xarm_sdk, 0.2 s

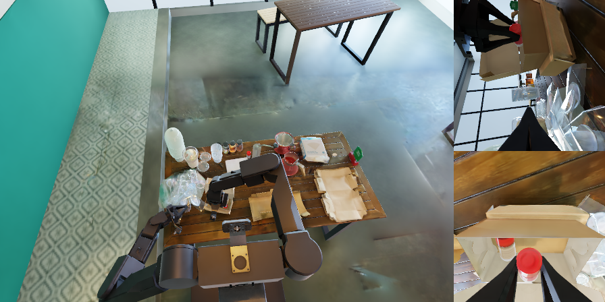R 345 66 116, 19 -5 -98, 28 96 1, 24. L 333 241 111, 50 -85 -18, -9 15 -98, 0. Camera -114 31 1298, 55 -2 -84, -8 -100 -2
right.set_servo_cartesian([345.4, 65.9, 116.3, 179.7, 11.1, 164.0])
right.set_gripper_position(205)
left.set_servo_cartesian([333.4, 240.5, 110.7, -100.1, -0.2, -149.7])
left.set_gripper_position(0)

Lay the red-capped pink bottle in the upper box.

right.set_servo_cartesian([346.5, 63.4, 96.3, 180.3, 11.2, 163.9])
right.set_gripper_position(84)
left.set_servo_cartesian([333.3, 240.4, 110.5, -100.2, -0.2, -149.7])
